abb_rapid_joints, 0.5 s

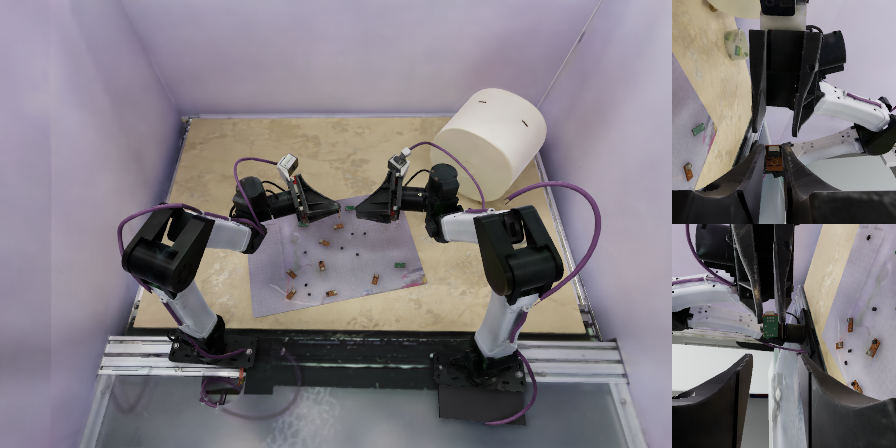R joints 18 108 49 52 -68 72, 312 -21 174, 6 100 -4, 19 -6 -98, 36. L joints -18 99 35 64 50 -79, 316 43 179, 37 -93 -2, -15 -8 99, 13. Camera -139 -23 915, 48 7 -87, 8 -100 -3
T_ROB_R: MoveAbsJ [18.5,107.8,49.4,51.8,-68.0,72.3], vmax, fine, tool0;
T_ROB_R: g_MoveTo 35.9;
T_ROB_L: MoveAbsJ [-17.7,99.2,35.1,63.7,50.2,-79.4], vmax, fine, tool0;
T_ROB_L: g_MoveTo 12.7;

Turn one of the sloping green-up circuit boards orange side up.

T_ROB_R: MoveAbsJ [20.4,109.3,73.9,-19.0,-61.8,17.6], vmax, fine, tool0;
T_ROB_R: g_MoveTo 36.5;
T_ROB_L: MoveAbsJ [-10.8,86.0,42.1,6.8,47.3,-43.8], vmax, fine, tool0;
T_ROB_L: g_MoveTo 0.0;
